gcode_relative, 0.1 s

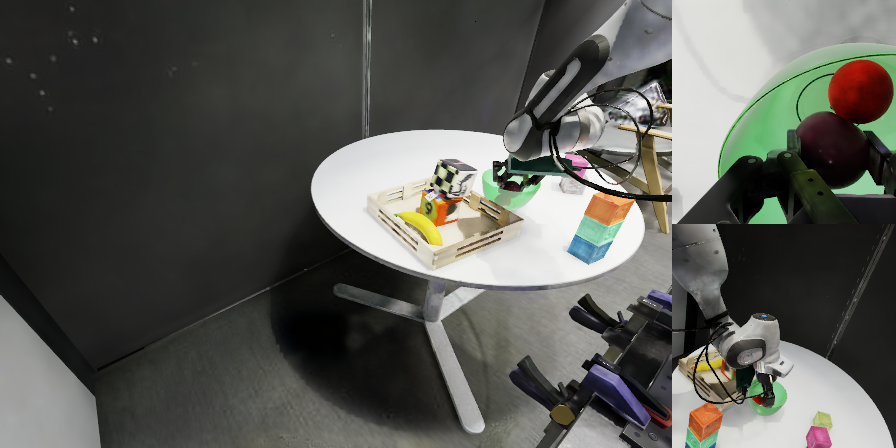R 594 -339 48, 17 -22 -96, 78 63 0, 50. Camera 215 545 525, 67 -47 -57, -59 -81 -4

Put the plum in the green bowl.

G91 G1 X0.0 Y-0.5 Z-2.5 A0.0 B0.0 C0.0 S9.3
